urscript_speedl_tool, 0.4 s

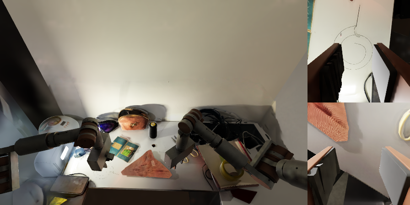R 123 706 381, 0 100 2, 80 -1 60, 40. L -237 695 377, 0 100 0, -9 0 -100, 26. Base. Camera 810, 0 63 78, 100 -1 0

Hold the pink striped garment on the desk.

speedl(in_tool([0.027, -0.082, 0.101, 0.04, -0.06, 0.02]), a=5) # right
rq_move(120) # right
speedl(in_tool([0.048, 0.011, 0.137, -0.02, 0.00, 0.45]), a=5) # left
rq_move(165) # left
set_base([0.000, 0.000, 0.000])
